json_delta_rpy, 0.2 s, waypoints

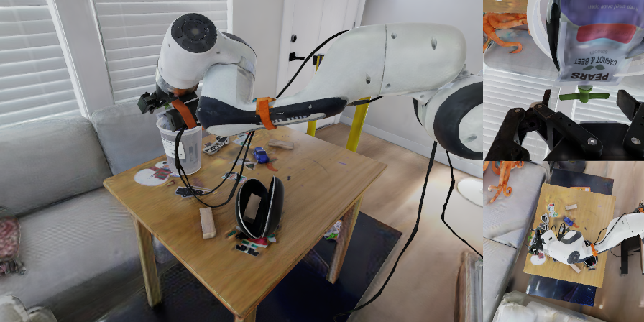R 911 111 160, 70 -36 -61, 31 93 -19, 89. Camera 335 586 436, 48 -70 -53, -82 -57 1

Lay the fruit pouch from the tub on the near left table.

{"arm": {"position": {"x": 0.1, "y": -0.2, "z": 0.2}, "rotation": {"roll": 0.0, "pitch": -0.1, "yaw": -0.1}, "grip": 0.58}}
